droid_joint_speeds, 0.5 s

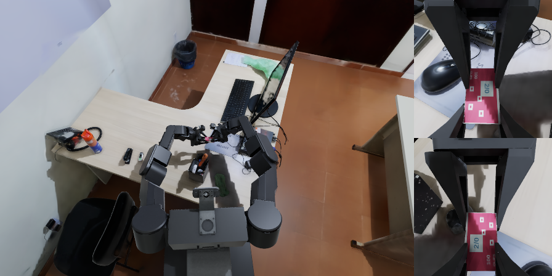R joints -67 13 54 -32 -33 79 24, 568 -50 137, -4 72 -70, 100 4 -1, 26. L joints 59 -8 -41 36 29 -72 -25, 566 -13 130, 4 -82 -57, -100 -5 0, 31. Camera -189 3 1321, 54 -2 -84, -4 -100 -1

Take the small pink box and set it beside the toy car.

[0.00, 0.00, 0.00, 0.00, 0.00, 0.00, -0.01, 0.55, 0.00, 0.00, 0.00, 0.00, 0.00, 0.00, 0.00, 0.74]
